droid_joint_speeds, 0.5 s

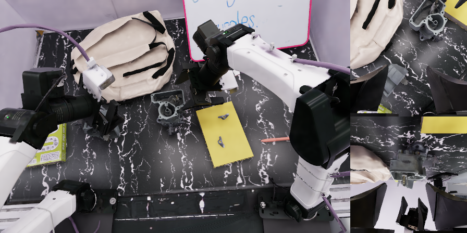R joints 33 115 93 -59 -24 109, 312 6 118, -10 40 -91, -96 -27 -1, 86. L joints -8 59 48 -41 26 25, 243 210 168, 51 -52 -68, -69 -73 4, 82. Camera 9 -19 717, 36 8 -93, 2 -100 -8

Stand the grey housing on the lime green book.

[0.00, 0.00, -0.01, 0.01, 0.00, 0.00, 0.00, 0.01, 0.01, 0.00, 0.00, 0.01, 0.00, 0.06]
